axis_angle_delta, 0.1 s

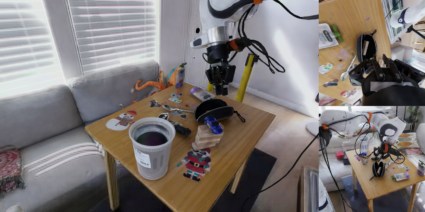R 478 -26 131, -36 23 -91, -76 49 43, 30. Camera 336 590 430, 48 -71 -52, -83 -57 1

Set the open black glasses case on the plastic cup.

position: -0.9 0.6 -2.8; rotation: -0.36 -0.60 -0.71 0.6; gripper: 3.1
